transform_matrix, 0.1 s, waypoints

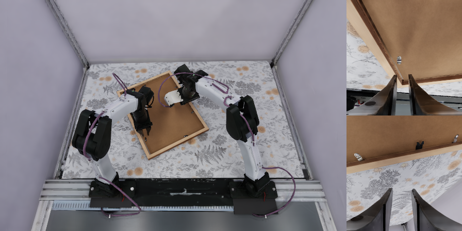R 443 -48 89, 27 14 -95, 84 44 30, 28. L 253 175 56, -2 0 -100, 26 -97 0, 16. Camera -158 19 959, 49 2 -87, 1 -100 -2
right matrix: -0.466 0.843 0.268 0.443 0.885 0.445 0.140 -0.048 -0.001 0.302 -0.953 0.089; gripper: 0.028
left matrix: 0.966 0.259 -0.016 0.253 0.260 -0.966 0.000 0.175 -0.015 -0.004 -1.000 0.056; gripper: 0.016

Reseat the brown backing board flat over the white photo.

right matrix: -0.467 0.842 0.271 0.442 0.884 0.445 0.139 -0.048 -0.004 0.305 -0.952 0.090
left matrix: 0.963 0.269 -0.009 0.248 0.269 -0.963 -0.007 0.179 -0.011 0.004 -1.000 0.045
